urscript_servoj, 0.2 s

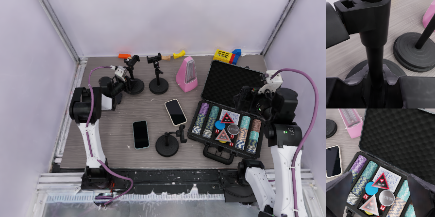R joints -8 40 53 -36 -15 1, 252 -289 289, 91 15 -39, 12 -99 -11, 86. L joints 0 127 58 61 40 1, 519 196 69, 76 -64 -12, -64 -77 8, 15. Camera -175 18 965, 50 2 -87, -1 -100 -3
servoj([-0.1312, 0.6967, 0.9273, -0.6321, -0.2674, 0.0158]) # right
rq_move(0) # right
servoj([-0.0068, 2.2144, 1.0111, 1.0618, 0.6963, 0.0092]) # left
rq_move(210) # left

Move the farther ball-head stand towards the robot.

servoj([-0.1057, 2.0999, 0.8333, 1.2271, 0.2946, -0.0276]) # left
rq_move(255) # left
